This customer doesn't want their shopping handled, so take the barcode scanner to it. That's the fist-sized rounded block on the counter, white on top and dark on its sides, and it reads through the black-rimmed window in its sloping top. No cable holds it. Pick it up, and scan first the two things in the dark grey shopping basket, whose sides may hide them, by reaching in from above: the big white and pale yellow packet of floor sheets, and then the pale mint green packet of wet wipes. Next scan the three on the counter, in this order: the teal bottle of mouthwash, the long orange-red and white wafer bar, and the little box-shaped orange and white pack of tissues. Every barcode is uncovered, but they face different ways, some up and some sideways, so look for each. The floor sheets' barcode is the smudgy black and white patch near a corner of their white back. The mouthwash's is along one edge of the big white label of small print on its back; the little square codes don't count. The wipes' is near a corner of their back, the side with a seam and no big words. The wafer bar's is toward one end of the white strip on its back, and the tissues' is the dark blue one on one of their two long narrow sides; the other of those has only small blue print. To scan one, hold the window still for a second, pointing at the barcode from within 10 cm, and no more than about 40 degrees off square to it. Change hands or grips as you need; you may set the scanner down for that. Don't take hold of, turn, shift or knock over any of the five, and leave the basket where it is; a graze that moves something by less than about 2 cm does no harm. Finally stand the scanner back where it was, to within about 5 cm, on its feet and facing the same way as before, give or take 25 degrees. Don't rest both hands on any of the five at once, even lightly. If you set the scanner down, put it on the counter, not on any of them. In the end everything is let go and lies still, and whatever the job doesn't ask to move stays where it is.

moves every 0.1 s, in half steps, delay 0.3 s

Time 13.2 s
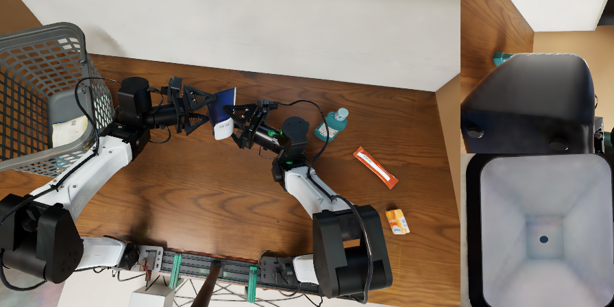C569 R497638329413503549501600496088 L488637335592523532523403502096

L521526497489498483500
L521520497488498481500
R499504499 L520518498489498480500
R499504499 L519516496488498484500
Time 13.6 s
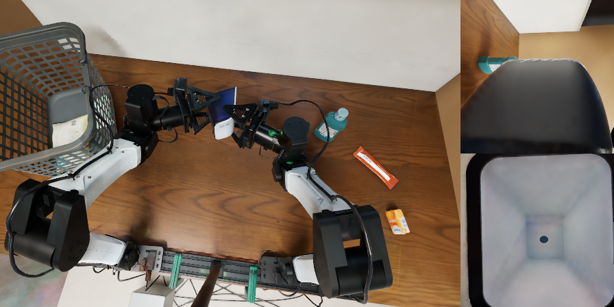C569 R497638329413502549501600497088 L492637337594511532512401498096

R499504499 L516516496488498487500
R499504499 L509514495489498494500
R497504500 L506514495492498497500
R497504500 L505512493493498498500
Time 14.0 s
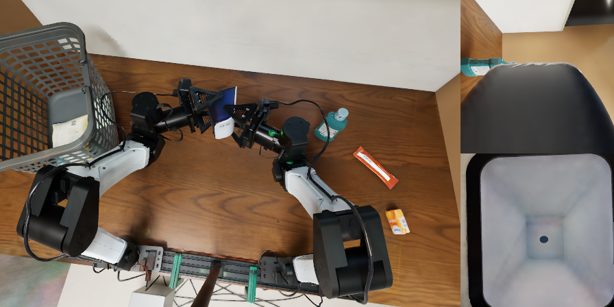C569 R497638329413502549501600498088 L494637338595502532503400498096

R497504500 L505512493494498500500
R497504500 L505512493
R499504499 L503512492
L503512492
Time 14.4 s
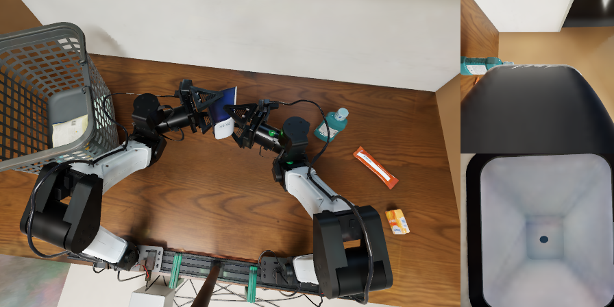C569 R497638329413502549501600497088 L495637338595501532501400500096

L500510494
L497508500
L496504501
L496502501
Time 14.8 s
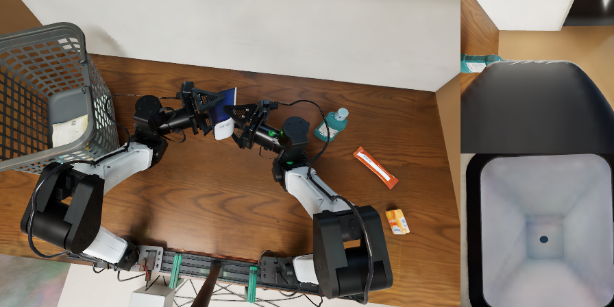C569 R497638329413503549501600496088 L496638337595501532501400501096

L496502501
hold
L499498501
L499496501
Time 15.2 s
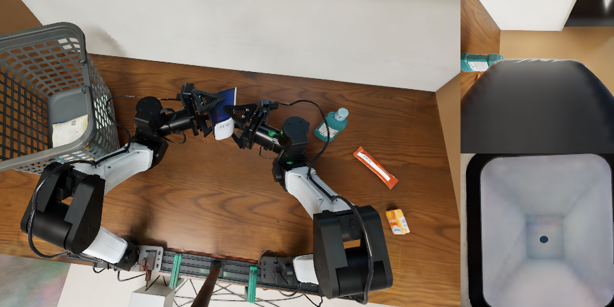C569 R497638329413503549501600496088 L496639336595502532501400502096

L499498501
L497496500
hold
hold
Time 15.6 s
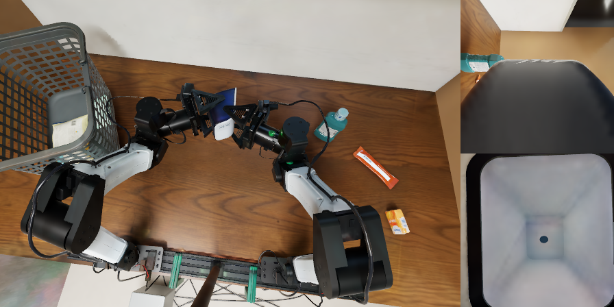C569 R497638329413503549501600496088 L496639336595502532501400502096

L501498499500500500473
L500498500500500500473
L500498500500500500482
L500498500500500500481
L500498500500500500482
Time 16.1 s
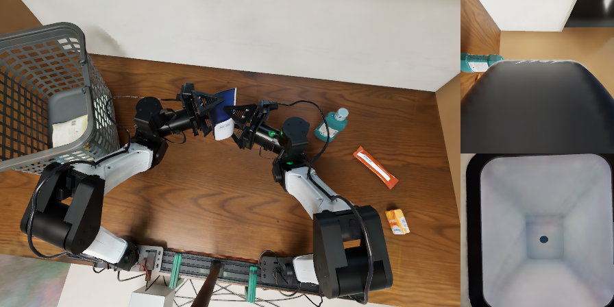C569 R497638329413503549501600496088 L496639336595501532501400502088

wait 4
R501502501501500501514 L500496500
R503502500501500501509 L500494500
R507506496500500500507 L500494500
R513512493 L501492499
R522512488 L500492500
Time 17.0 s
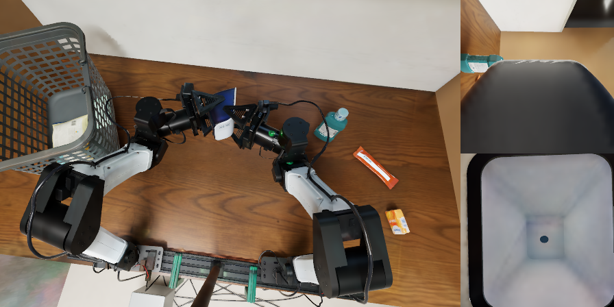C569 R497638329413502549501600497092 L495639337594502533501400502088

R532510484 L500490500
R539508480 L497488500
R538506476 L496488498
R536504472 L494488500
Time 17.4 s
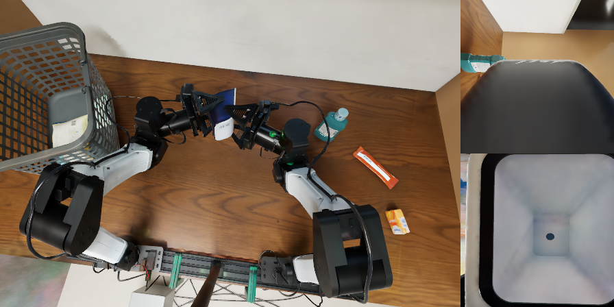C569 R498638328413502549501600498096 L495640337594503533502400504088

R535506470 L493488498
R534506472 L485488498
R532506473 L477488499
R531508474 L462486500506502497490
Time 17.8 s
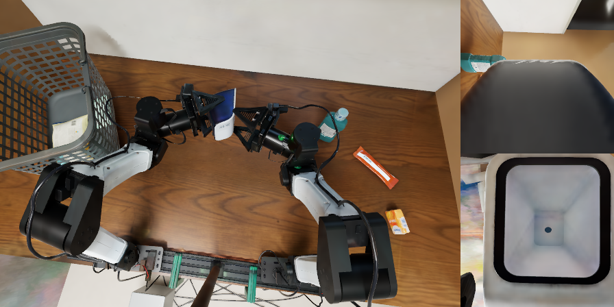C569 R504638326413501550501600498096 L495640337594503533502400504088

R529508473 L453482500506502497490
R524508475 L438468498507498507490
R521506478 L428450496506494516490
R515506484 L411424495515490525490
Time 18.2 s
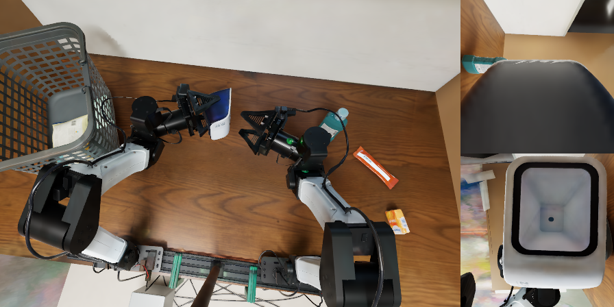C569 R508638324413501550501600499096 L491641338594504534502400506088

R512508486 L401398499526488531490
R508510488494498500500 L388374506535486538490
R506510489493500501500 L381360507542488543490
R506508489 L375362509545488546490
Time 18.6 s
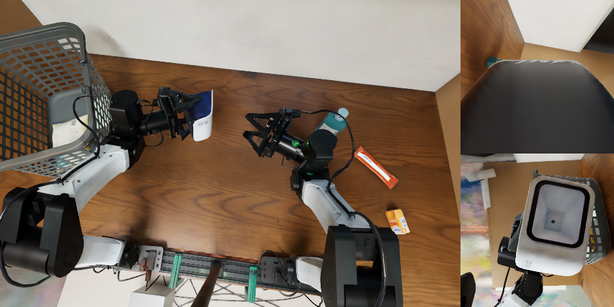C569 R511637322413501549501600499096 L477642337590520540512403522088

R507508490 L372370512542488548490
R506506495 L371382511538490550490
R504506496 L369386509533492551490
R500506497 L367400512529492552490
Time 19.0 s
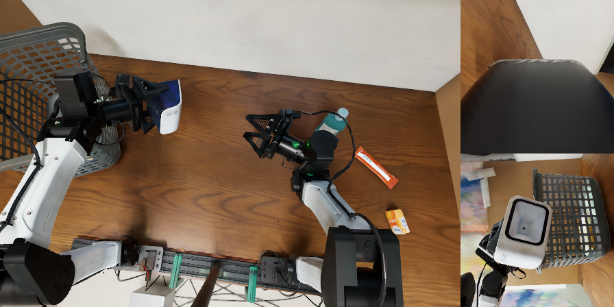C569 R511638321413501549501600499096 L456627335578539549529408526088

L362420513523492552490
L355440514519492553490
L349454514515494554490
L345480515509496554490
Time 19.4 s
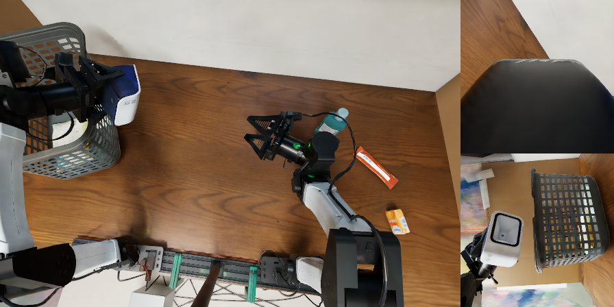C569 R512638321413502549500600497096 L433611333561554558548416527088

L344504517505498555490
L346534522499500555490
L350552524492502553490
L363576529487502550490
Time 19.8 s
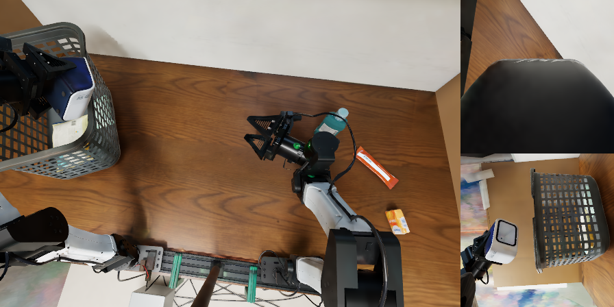C569 R512638321413502549500600496096 L408605332540567563565431532088

L371592535483504549490
L389608542477504546490
L401630546469504543490
L416650551463502540490
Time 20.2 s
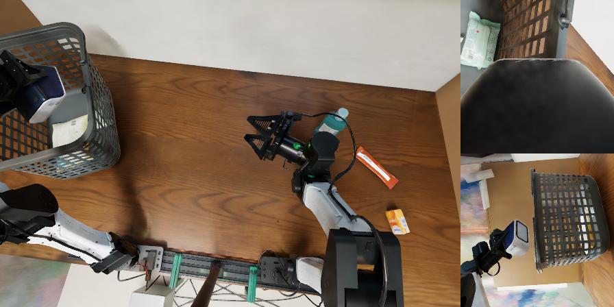C569 R512638321413502549500600496096 L385613335519579559579453538088

L430656554463500540490
L453644552465502535490
L463630545468500533490
L468602533475500526490
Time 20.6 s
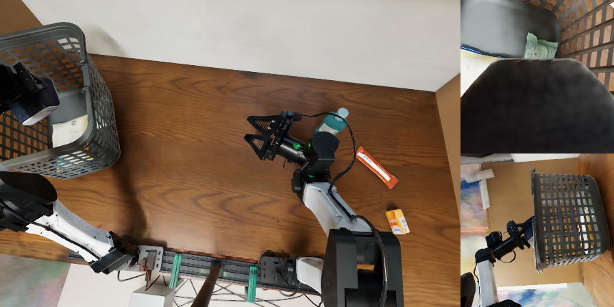C569 R512638321413502549500600496096 L369632342499588547587477544088

L471582524479500522490
L478558518484500515490
L484542515490500512490
L490530512494502508490
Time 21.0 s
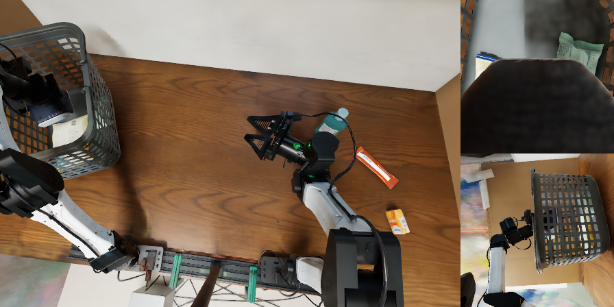C569 R512638321413502549500600496096 L365650349486593534589496545088

L492520512497502506490
L495520510
L498518510
L498518510
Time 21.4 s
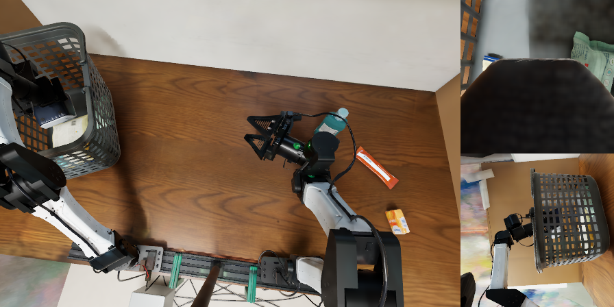C569 R512638321413502549500600496096 L363654350481594530589503546088

L498518510
L498518510
L498512507
L498504504
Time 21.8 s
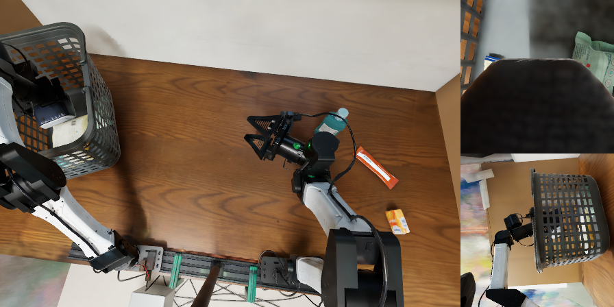C569 R512638321413502549500600496096 L363654350481594530589503546088

L497496503
L499494501
L499494501
L499494501
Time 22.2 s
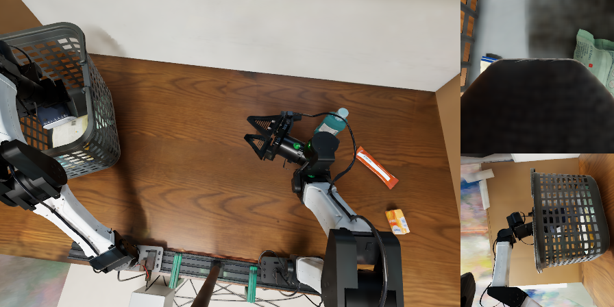C569 R512638321413502549500600496096 L363657351481594528589504545088

L500494500
L500494500
L500494500
L500494500
L500494500
L500496500
L500494500
L500496500
L500496500
L500496500
L500496500
L500496500
L500496500
L500496500
L500496500
L500496500
hold
L500496500
hold
L500496500
L500496500
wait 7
L504500499503496494490
L509504497507492490490
L517510495515482478490
L527520488520474465490
L536530486522470456490
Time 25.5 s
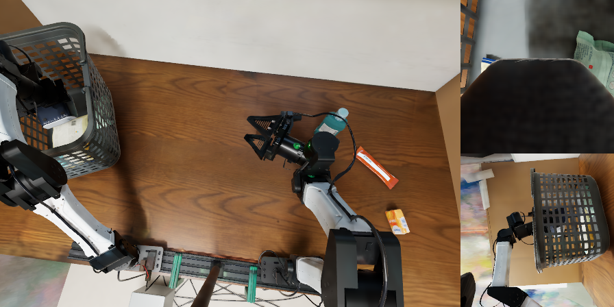C569 R512639321413502549500600496096 L363657351481594529589504545088

L533534483522468453490
L530532483517470457490
L530526486513476461490
L526520490510482469490
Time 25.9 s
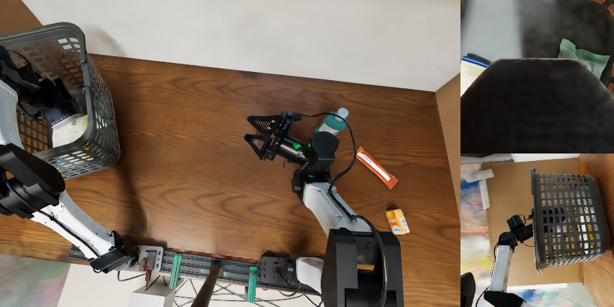C569 R512639321413502549500600496096 L366659351489591540583486554088

L519516491507488475490
L513514491504490480490
L507512490502494485490
L507512490500496489490
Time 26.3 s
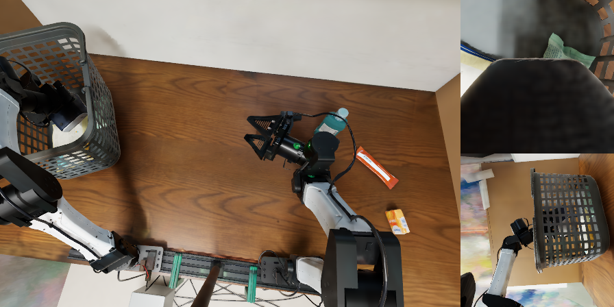C569 R512639321413502549500600496096 L369661350496589545576474560088

L507512490499496490490
L507512490499496490490
L505510493500498492490
L503508494
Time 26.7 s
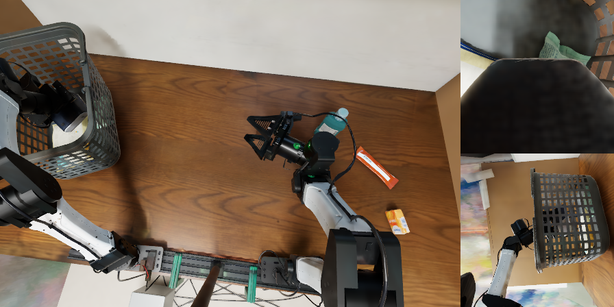C569 R512639321413502549500600496096 L369661350498589546574470561088

L501504499
hold
hold
hold
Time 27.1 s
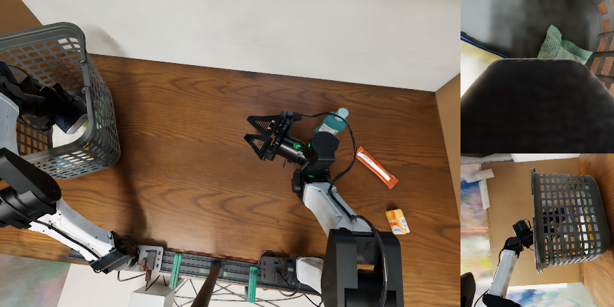C569 R512639321413502549500600496096 L370662349500589546572468562088

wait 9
R499500499501502501500 L499480493501498499490
R497500497501506501500 L496462487504498496490
R496500496501512501500 L494426476510496490490
R495496494503518503500 L488392470517494487490
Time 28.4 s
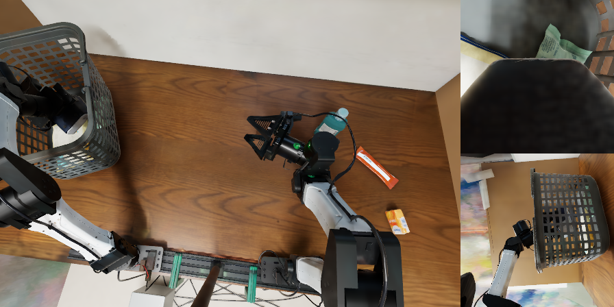C569 R512639321413502549500600496096 L370662349501589546572467562088

R493492495504524504500 L494352470526492484490
R494494497503530506500 L503328470533492483490
R497496500501534507500 L529322476535492479490
R499494501503536506500 L550328481535492476490
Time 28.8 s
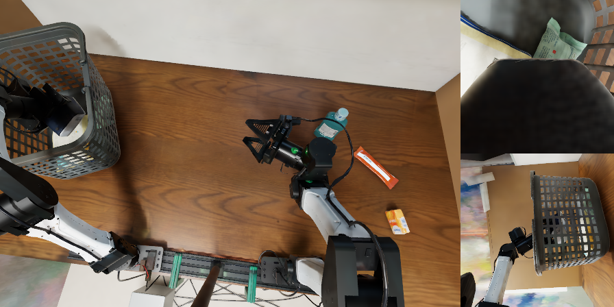C569 R510639318415501553500600497096 L369654343505588547567462564088

R503494503503538506500 L581346488532492470490
R506494503504538507500 L599360492531492469490
R507496505503538509500 L623384498527492464490
R508498503503538509500 L647402506525494463490
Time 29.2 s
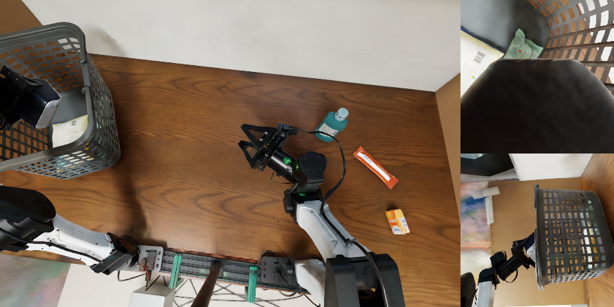C569 R507639316422499563498600498096 L372627337508579561560447560088

R510496502503540509500 L665438511521496461490
R511496500503540509500 L668476511514496457490
R514494501503540509500 L662524516505494455490
R517496501503542509500 L652552520500490456490
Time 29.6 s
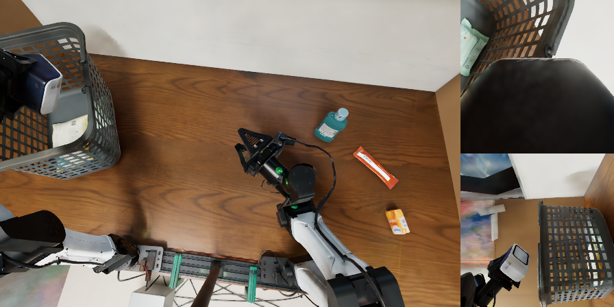C569 R505640313433497574496600501096 L395603336515562577552429547088

R517494501503542509500 L644576520494488459490
R518496499503542509500 L635584519493484463490
R521496499501542507500 L629588519493484466490
R523496498503542506500 L627590519496482469490
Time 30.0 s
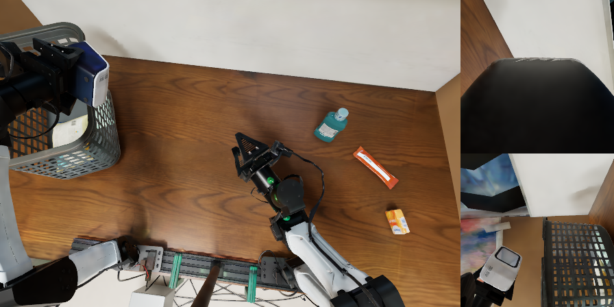C569 R503639311445494583493600503096 L425605338529549582540416536088

R524496497503542506500 L622592517497482470490
R524498497501542504500 L621592516497480470490
R522500509500538503500 L618592516497480473490
R520500522499534501500 L618594519498480474490
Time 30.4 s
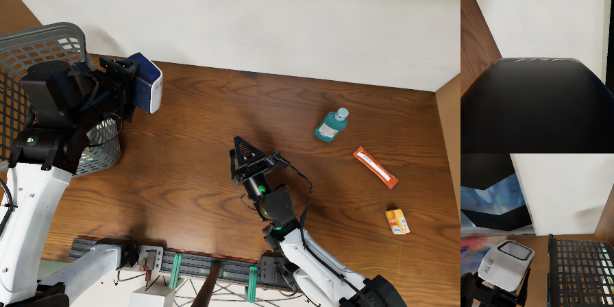C569 R502639309457491590490599505096 L448614340537540584528409531088

R513500537496526498500 L604598521497480479490
R502488547496516498500 L591608519492480483490
R495478545500510500500 L564592519492480488490
R494480538500506500500 L547574519493480493490
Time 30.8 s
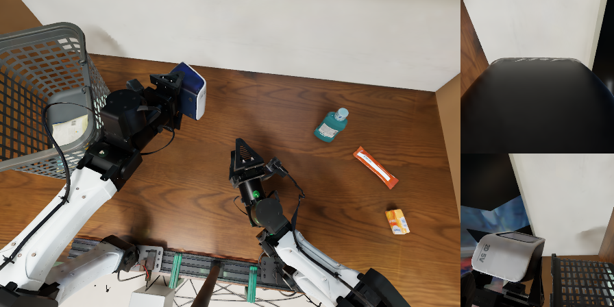C569 R504640309471492595490599506096 L473623340544526586512404523088

R499486531 L526554517494482497490
R499484525 L514546515496486498490
R499486520 L504538513496488501490
R501488518 L501538513494490503490
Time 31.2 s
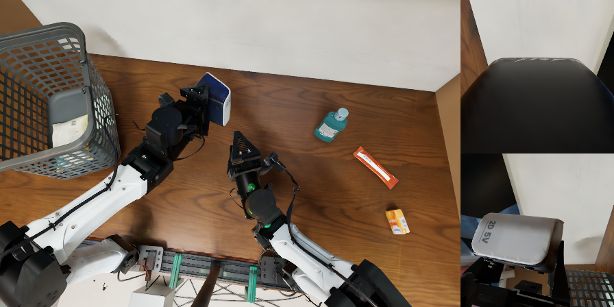C569 R503639313474494596492600504096 L486632340543523587503403523088

R501490516 L502536511493492504490
R501490516 L504536510493492504490
R501490516 L504536510493494504490
R501490513 L504536510494494505490
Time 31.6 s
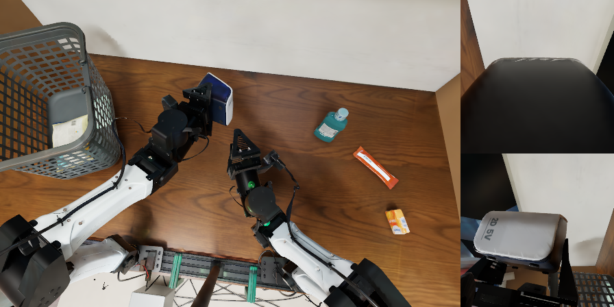C569 R503639314475494597492600504096 L487633341541521589501403523088

R501494507 L503528509496494504490
R498498504 L501512504
hold
hold
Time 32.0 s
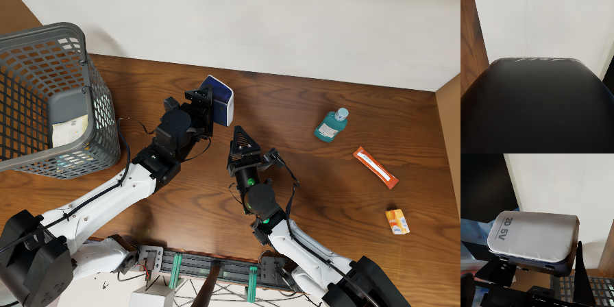C569 R503637316476493597491600505096 L487637342539524589502403525088

hold
hold
hold
R498492510503500503500
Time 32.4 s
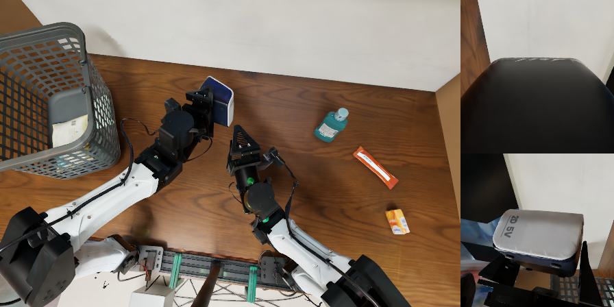C569 R503637316476493597491600505096 L487637342537524589502403526088

R496486520505500506500
R490486528501498504500
R485492533
R482490536497496500500
R482492536496496501500
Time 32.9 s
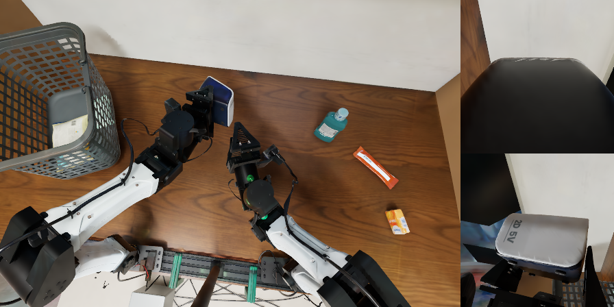C569 R503636319478492597490599506096 L487638342537525589502403526088

R485478525
R489466518500494503500
R492464512
R494460511500494503500
